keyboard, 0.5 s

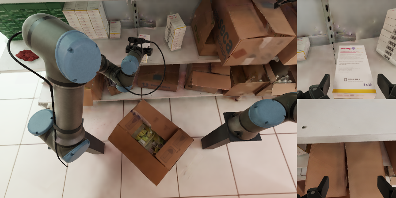R 543 430 602, -2 87 49, 100 1 4, 88. L -53 741 689, 15 50 85, 99 0 -17, 87. Camera 853, -1 91 42, 100 1 0

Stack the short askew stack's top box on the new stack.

L> s1 x20
